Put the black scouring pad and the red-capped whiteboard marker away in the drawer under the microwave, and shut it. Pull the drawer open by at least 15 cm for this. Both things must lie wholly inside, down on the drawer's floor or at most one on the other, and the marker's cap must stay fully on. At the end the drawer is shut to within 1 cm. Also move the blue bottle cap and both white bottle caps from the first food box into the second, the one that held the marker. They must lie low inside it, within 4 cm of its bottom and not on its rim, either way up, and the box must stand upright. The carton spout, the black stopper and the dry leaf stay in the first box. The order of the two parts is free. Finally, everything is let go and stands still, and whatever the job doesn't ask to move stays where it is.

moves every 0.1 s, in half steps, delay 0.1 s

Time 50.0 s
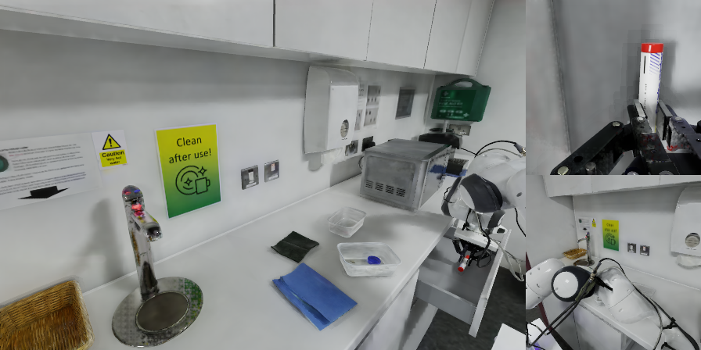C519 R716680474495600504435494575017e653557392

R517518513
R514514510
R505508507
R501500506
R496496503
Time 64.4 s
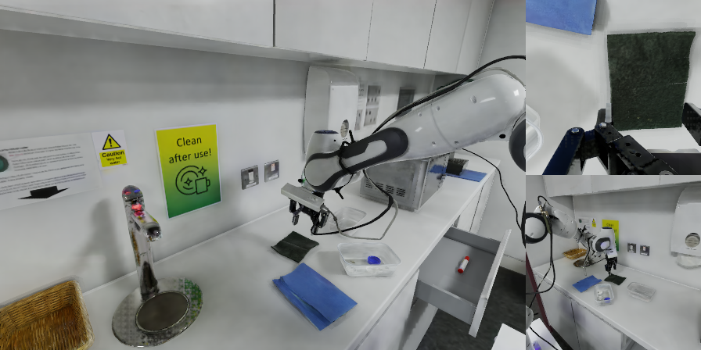C519 R534617439489599510426485565070e611517343

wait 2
R500530502500496500500
R501554504
R499570506
R494574513502494502500
R489558516505494503500
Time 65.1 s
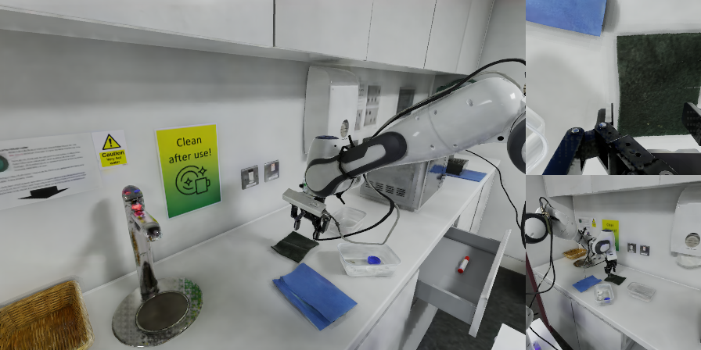C519 R535624437490599508425487565070e610518343

R487550517505496503500
R487542517505496503500
R489538516
R489532516
R491530518
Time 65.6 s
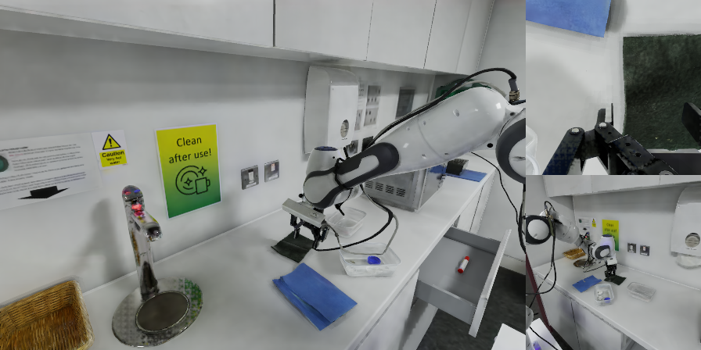C519 R535630437490599509424486564070e608519345

R489530518
R491528518
R491528516
R491528516
R491526516
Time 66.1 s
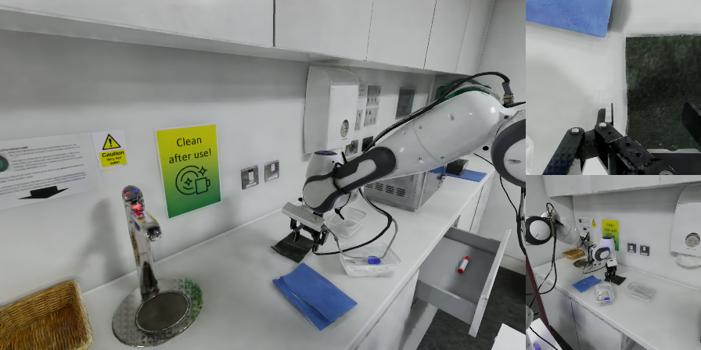C519 R535633437490599509424486564070e607520345

R491524518
R491520518503498504460
R491516518503498504460
R491514518503498504460
R489512518503498504460
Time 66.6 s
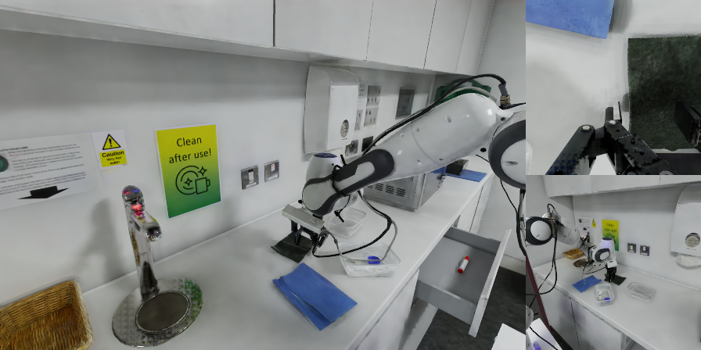C519 R535634437490599509425486564048e606521346

R489512518503498504460
R493512517502498502462
R492508514502498502472
R495510509502498500480
R499516504500500500485
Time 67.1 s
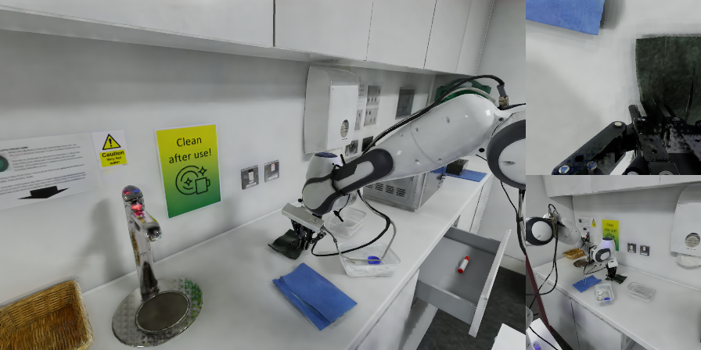C519 R534634439488599510424484563013e606521346

R499516504500500498487
R499516504500500498487
R499516504502500498487
R499516504
R499516504
R499516504
R499516504
R499516504
R499516504
R499516504
R499516504
R499516504
R499516504
R499516504
R499516504
R499488504
R497462505
R488418512
R483378517
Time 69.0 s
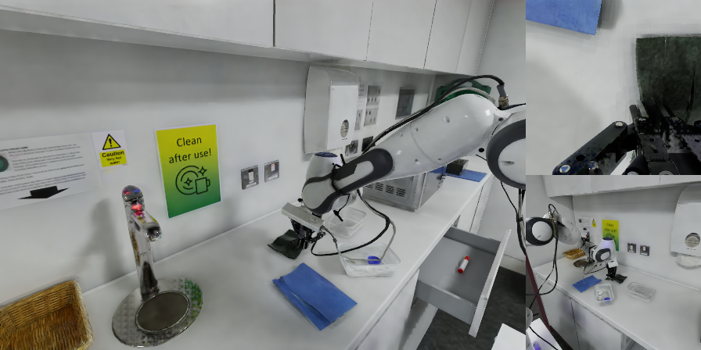C519 R533632440487599511424483563013e607521346

R491392510
R503420504
R511458496497504494490
R515480493497504492490
R517488493497504492490
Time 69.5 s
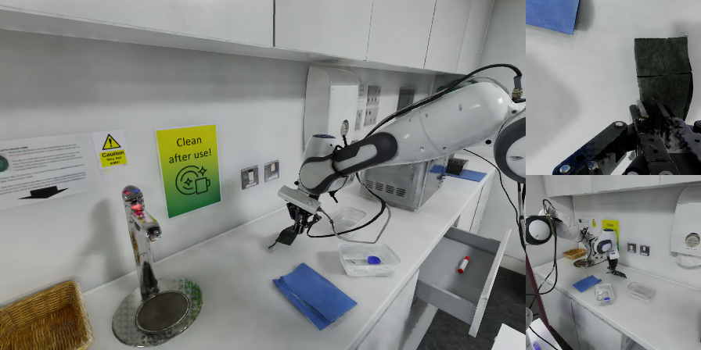C519 R530620442485598511424482562013e608519345

R515486493499504492490
R511486496499504494490
R507486495
R503490495
R501494496
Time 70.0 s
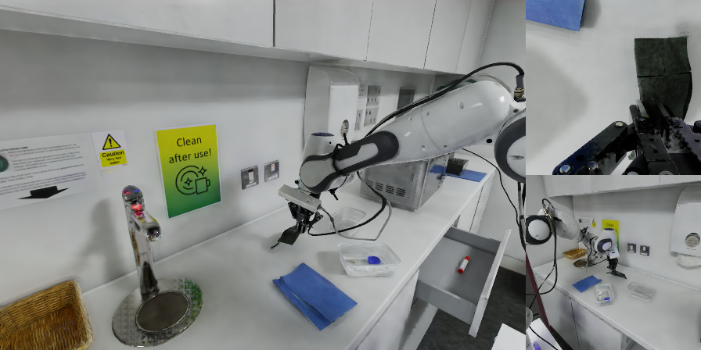C519 R532619442488599510424485564013e609519345

R499498496
hold
hold
hold
hold
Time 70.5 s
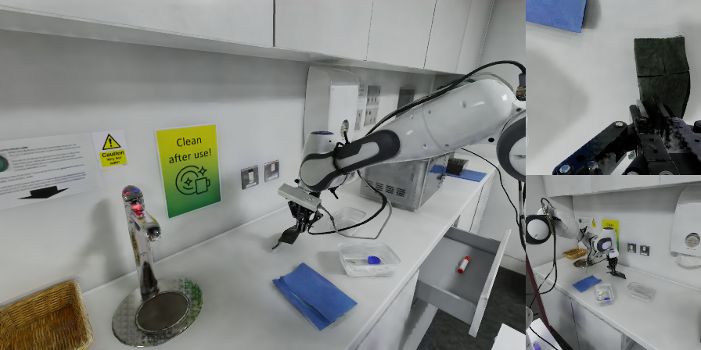C519 R531618442489599510424485563013e610518344

hold
R514458498500492500490
R526412498500486500490
R546372498500480498490
R559350498498474500490
R573376500498474500490
R584412502498476500490
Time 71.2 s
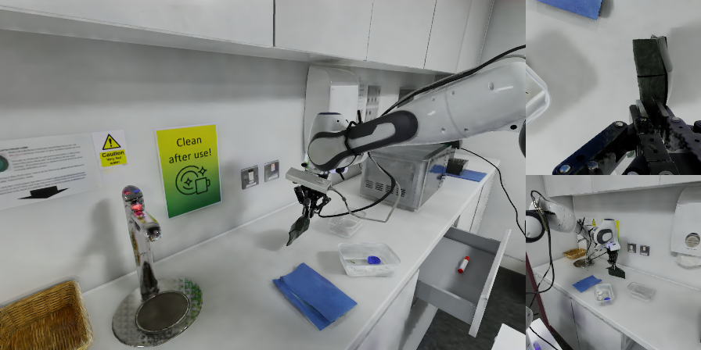C519 R541597441489599509418486556013e617514341

R588444505500478498490
R565474503500482498490
R567492501500482500490
R575500501500482500490
R590502503500482500490
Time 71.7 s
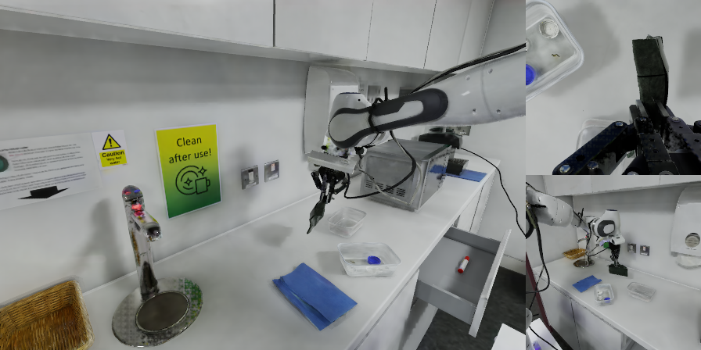C519 R555592443490599507413488549013e626510338

R573500502500484502490
R575498501500484502490
R577498501500482502490
R587498501500482500490
R571498500500484502490
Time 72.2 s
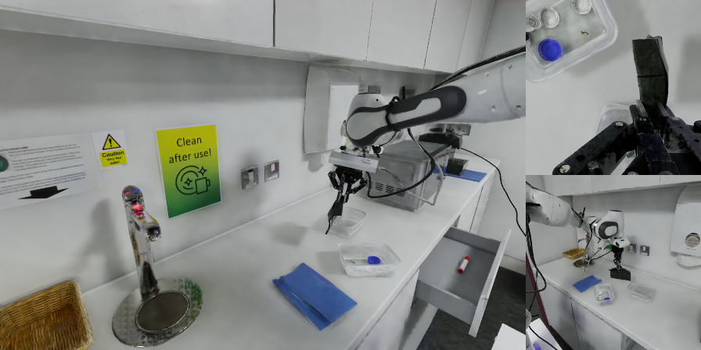C519 R569592444491599506410489543013e632508336

R573498500500484502490
R577498499500482502490
R587498501500480500490
R571498500500484500490
R573496500502484502490
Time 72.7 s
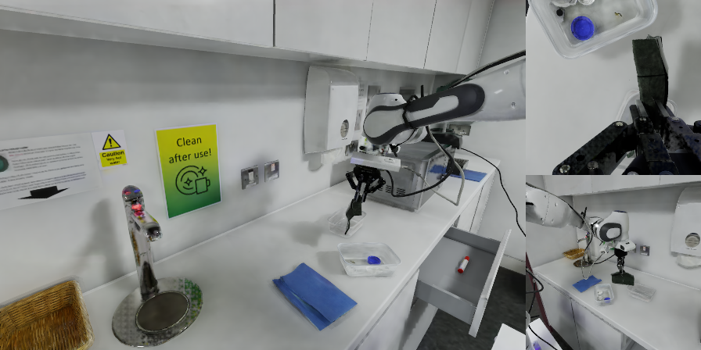C519 R584592445491599504408490537013e638507334

R577496501502482502490
R587496501502482500490
R571496500502484502490
R573496500500484502490
R577496499500482500490
